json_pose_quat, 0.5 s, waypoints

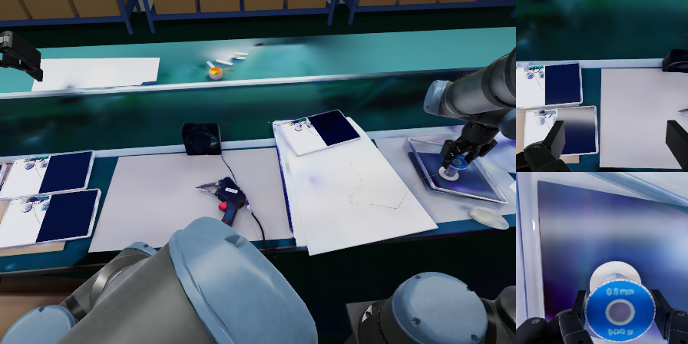R 432 -657 58, 0 0 -100, 1 -100 0, 58. L 378 368 445, 50 2 -86, 0 -100 -2, 87. Camera -120 -7 727, 65 -6 -75, -10 -100 0
{"right": {"position": [0.432, -0.657, 0.058], "rotation": [0.002, 1.000, 0.003, 0.002], "gripper": 0.058}, "left": {"position": [0.378, 0.368, 0.445], "rotation": [0.009, -0.965, 0.004, -0.261], "gripper": 0.087}}

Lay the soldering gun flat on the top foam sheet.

{"right": {"position": [0.431, -0.657, 0.059], "rotation": [0.002, 1.000, 0.003, -0.002], "gripper": 0.076}, "left": {"gripper": 0.088}}
